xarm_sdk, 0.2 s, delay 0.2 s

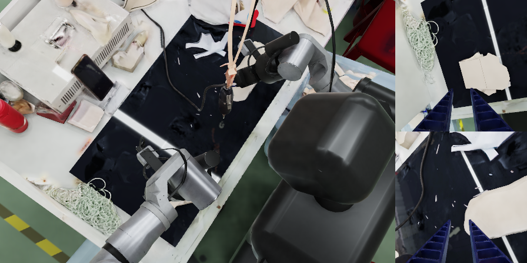R 343 -275 60, 54 19 -82, -38 -82 -43, 33. L 329 140 161, 34 12 -93, -26 -94 -21, 30. Camera 157 207 1226, 16 -23 -96, -83 -56 0
right.set_servo_cartesian([343.2, -275.3, 60.4, -152.1, -21.9, -35.8])
right.set_gripper_position(273)
left.set_servo_cartesian([329.4, 140.1, 161.3, -167.2, -17.2, -19.0])
left.set_gripper_position(251)

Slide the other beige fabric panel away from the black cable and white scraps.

right.set_servo_cartesian([338.3, -268.5, 53.3, -152.3, -20.2, -36.9])
right.set_gripper_position(263)
left.set_servo_cartesian([329.4, 140.0, 161.3, -167.2, -17.1, -19.1])
left.set_gripper_position(252)
